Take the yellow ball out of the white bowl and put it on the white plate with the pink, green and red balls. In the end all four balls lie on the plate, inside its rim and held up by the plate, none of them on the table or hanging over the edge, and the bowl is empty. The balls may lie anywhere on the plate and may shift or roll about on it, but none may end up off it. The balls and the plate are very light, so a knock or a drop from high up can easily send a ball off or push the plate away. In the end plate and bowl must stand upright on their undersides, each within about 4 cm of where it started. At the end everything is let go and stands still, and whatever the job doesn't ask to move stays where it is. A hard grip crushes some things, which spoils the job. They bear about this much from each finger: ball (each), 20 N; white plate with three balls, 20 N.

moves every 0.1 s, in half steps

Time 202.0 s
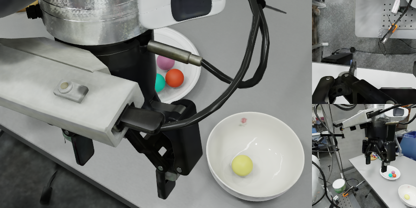C555 R493614306506596472413519546089e408543239

R510508512
R520518523
R541538552504500502500
R556548571506502501500
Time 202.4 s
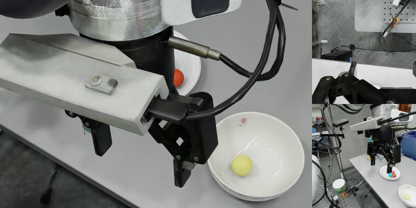C555 R499619313506596474413518547089e413540245

R567558585508502502500
R568560588508500502500
R567564590510500503464
R566568587510502503464
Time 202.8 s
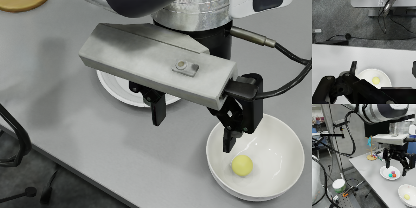C555 R513633331505598480414514548082e429533262

R563574583512502504466
R563578579512502504477
R557584573512500504486
R555590573513500502500
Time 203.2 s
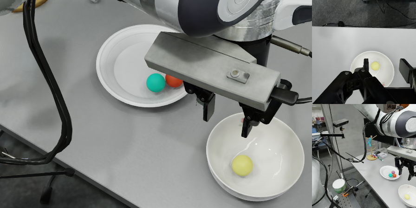C555 R526651347502599488414508550053e445534281

R549598567513500502500
R548602560510500503500
R542606555510502503500
R539610551510502503500
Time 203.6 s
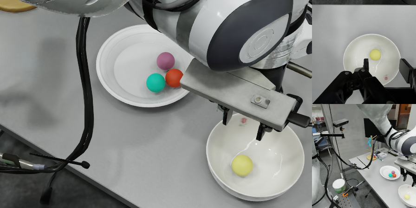C555 R535673358501600495414503551053e458541298

R529606539508500502500
R525598535506500501500
R518578527
R513564518504500502500
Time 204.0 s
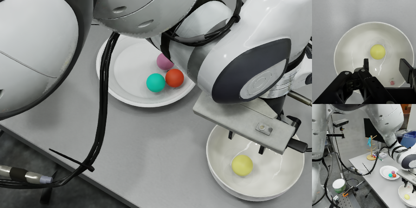C555 R539692364500600498414501551053e468550309

R508540511
R505526507
R502510505
R500504504
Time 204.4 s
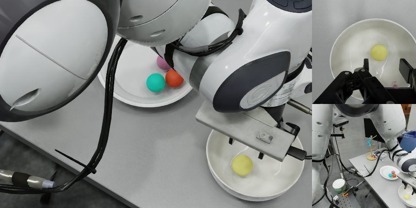C555 R540697365500600499414500551053e471554312

hold
hold
R500514504
R501528507
R504554511
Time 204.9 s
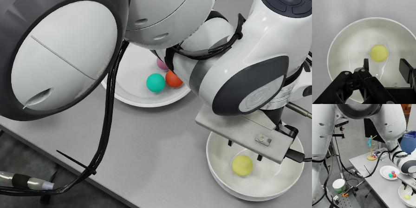C555 R540701366499600499414500551053e473556314

R504568511
R504568506
R503556504
R501538503
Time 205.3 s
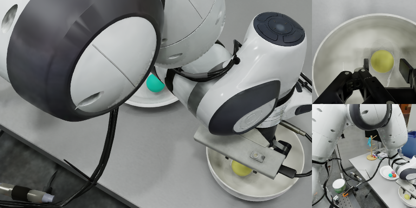C555 R540714367500600499414500551053e478564318

R501532503
R502524501
R502516501
R502504501501500498487
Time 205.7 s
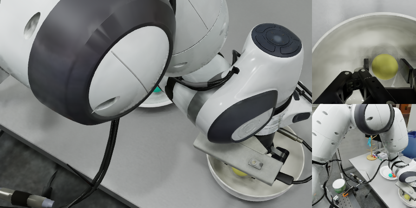C555 R541719367500600499414500551052e480567320

R499500502501500498487
R498500499500500500488
hold
hold
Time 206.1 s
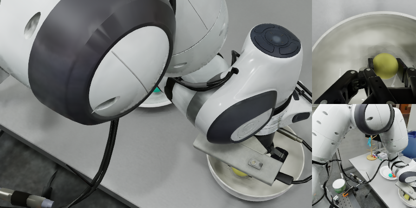C555 R541719367500600499414500551040e479567320

hold
R498490499
R498480499
R500456500
R500438500
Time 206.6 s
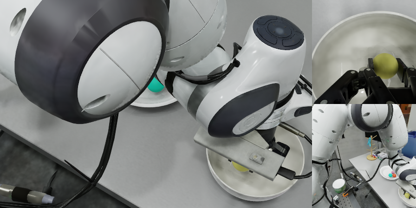C555 R541713368500600500414500551040e478563318

R499422497
R498418495
R498440495
R500462496
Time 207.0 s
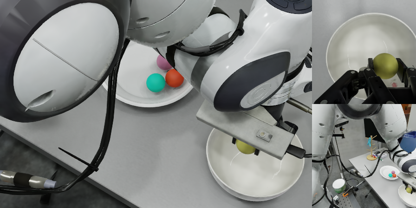C555 R540698367499600500414500551040e472555313

R501490498
R501496498
hold
hold
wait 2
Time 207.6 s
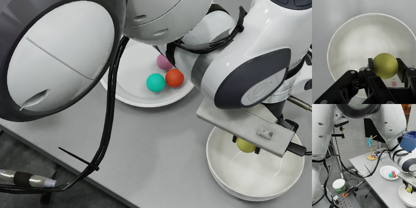C555 R540698367500600500414500551040e472554313

hold
R493498510
R484496519
R465492543
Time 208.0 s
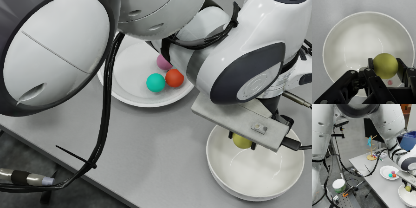C555 R538697370500600499414500551040e470554314

R453488559
R435490581
R427496591
R423500596
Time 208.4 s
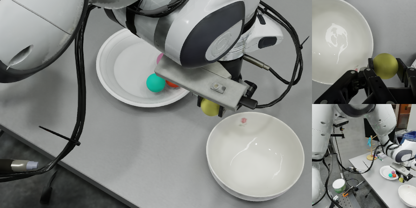C555 R523695387500600499414500551040e465554318

R425504597
R427502596
R427502596
R427510596
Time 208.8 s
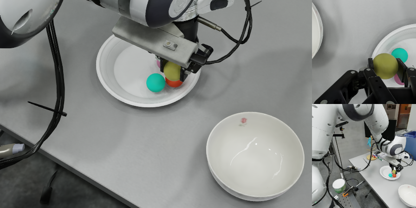C555 R507695407500600499414500551040e459559326

R427518597
R435530590
R442536580
R456536561
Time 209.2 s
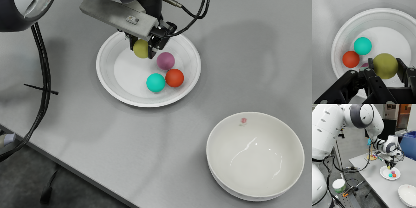C555 R492701425500600499414500551040e455567335

R466532550
R478522534
R487516522
R495508511
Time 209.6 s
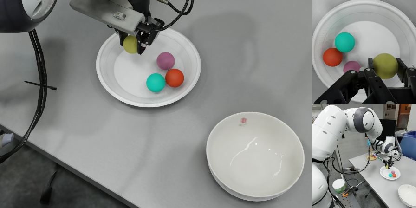C555 R488705431500600499414501551040e454572339

R500502504
hold
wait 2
R499512502
R499522502
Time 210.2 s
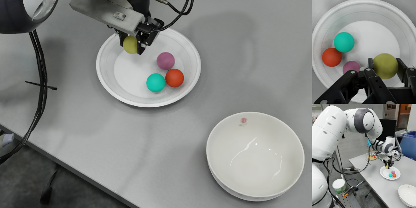C555 R488707431500600499414501551040e454574340

R499538502
R501544503
R501542503
R500534504
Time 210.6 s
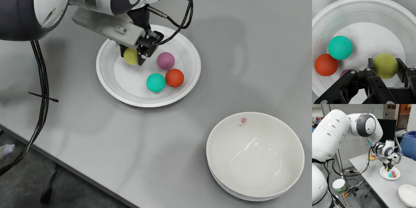C555 R488715431500600499414501551040e455578342

R500526504
R501522503
R501516503
R501510503
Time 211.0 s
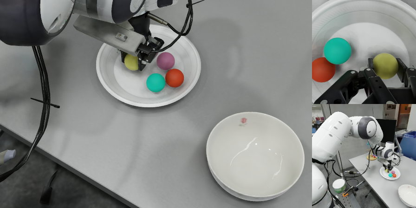C555 R488719431500600499414501551040e455581343

R498502504
hold
hold
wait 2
R502500501500500500514
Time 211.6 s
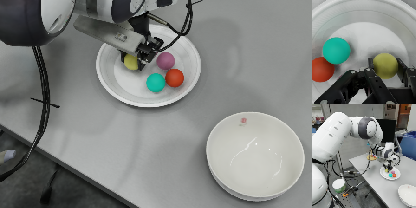C555 R488719431500600499414501551040e455581343

R502500501500500500514
R500492500500500500512
R498482499
R498456499
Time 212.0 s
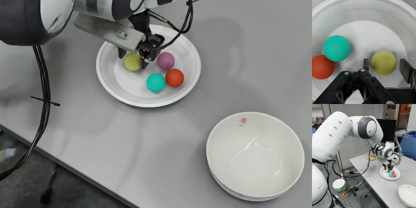C555 R488717432500600499414500551053e455580343

R499438497
R500412496500500500535
R498400495500500500535
R499400493500500500534
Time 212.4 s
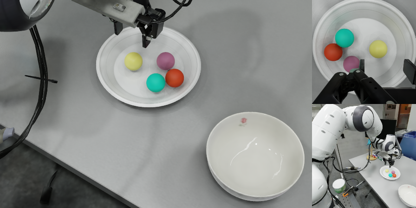C555 R488698432500600500414500551069e454570337

R499410493497500501524
R500444496498500499515
R499464497500500500506
R499488497
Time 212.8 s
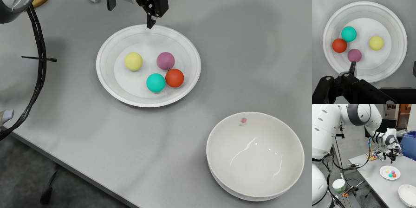C555 R488687432500600500414500551089e453563333

R498496495
hold
hold
hold
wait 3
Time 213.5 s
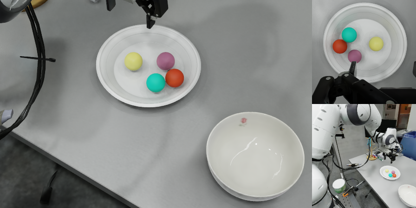C555 R488687431500600500414500551089e452563333

hold
hold
hold
hold
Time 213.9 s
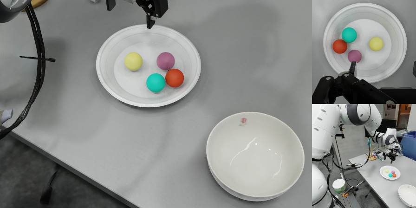C555 R488687431500600500414500551089e452563333

hold
hold
hold
hold
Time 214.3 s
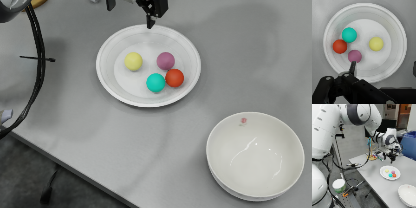C555 R488687431500600500414500551089e452563333

hold
hold
hold
hold
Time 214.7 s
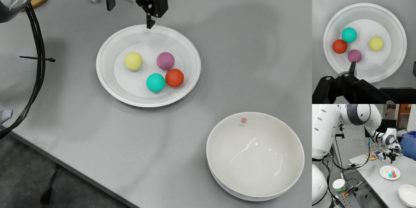C555 R488687431500600500414500551089e452563333

done
